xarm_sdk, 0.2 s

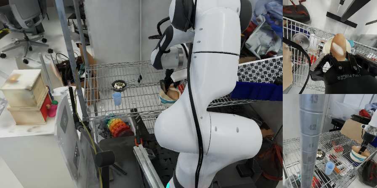R 594 -63 76, 0 0 -100, -38 92 0, 52. Camera -336 197 858, 76 -8 -64, -10 -99 0
arm.set_servo_cartesian([593.6, -63.1, 76.3, 179.9, -0.1, -157.6])
arm.set_gripper_position(504)

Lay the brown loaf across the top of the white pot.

arm.set_servo_cartesian([600.6, -63.8, 71.1, 179.9, -0.1, -157.6])
arm.set_gripper_position(734)
